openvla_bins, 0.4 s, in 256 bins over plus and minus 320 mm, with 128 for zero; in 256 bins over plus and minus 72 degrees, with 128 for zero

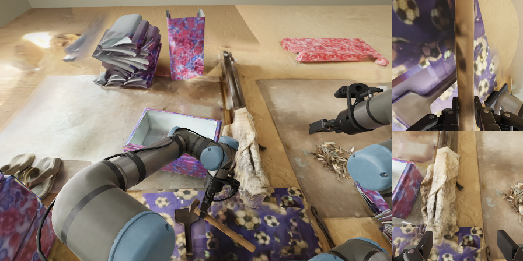R 432 2 696, -4 22 97, 100 -3 5, 88. L 29 330 812, -29 94 18, -28 9 -95, 24. Camera 1005, 0 -68 -73

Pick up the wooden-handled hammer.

128 128 128 128 128 128 255 108 122 115 91 111 124 0
